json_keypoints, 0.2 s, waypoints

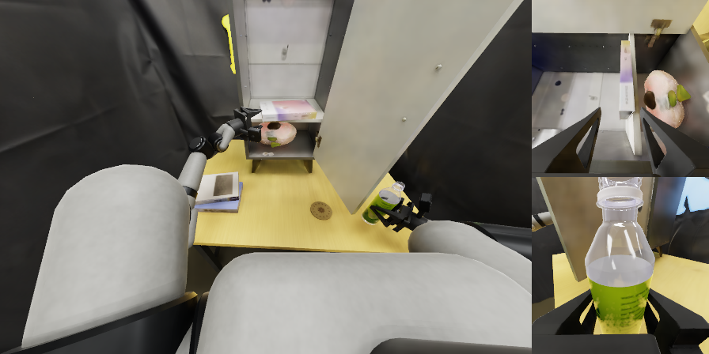R 385 -341 146, 68 74 0, 74 -68 0, 58. L 644 88 349, 65 -76 2, 1 -1 -100, 60. Base. Camera 63 61 597, 71 1 -70, 0 -100 -1
{"right": {"points": [303.5, -429.1, 146.2, 355.9, -314.3, 146.2, 413.3, -366.8, 146.1]}, "left": {"points": [566.0, 179.8, 346.5, 644.1, 87.7, 308.8, 643.1, 88.9, 388.9]}, "base": [0.0, 0.0, 0.000]}

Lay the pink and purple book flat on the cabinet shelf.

{"right": {"points": [302.8, -429.1, 145.8, 356.7, -315.5, 146.1, 412.1, -366.9, 145.8]}, "left": {"points": [555.4, 167.9, 352.8, 641.1, 86.5, 306.7, 644.2, 84.7, 388.6]}, "base": [0.0, 0.0, 0.001]}
